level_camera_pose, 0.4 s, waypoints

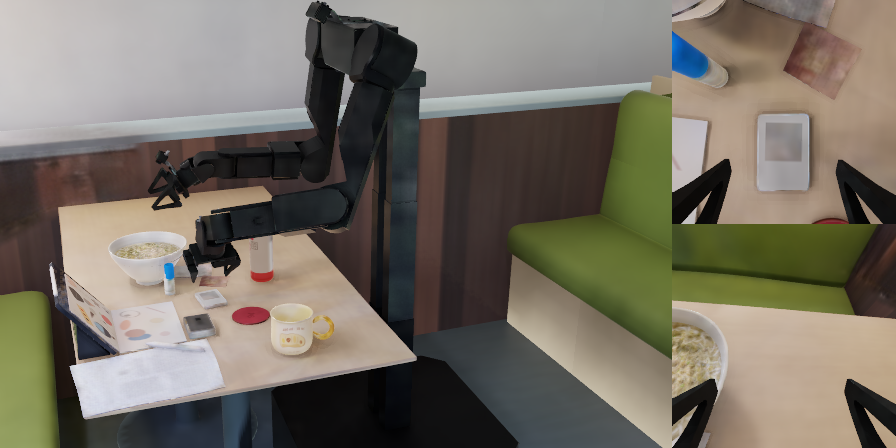R -509 702 2132, -84 52 -18, -30 -16 94, 99. L -316 807 1838, -19 90 39, 89 0 45, 82. Base. Camera 879, 0 34 94, 100 0 0
R373675783416552482470484594099 L421702709481590539589500545082 B500500500

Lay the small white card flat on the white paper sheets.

L421716710481590539589499545082
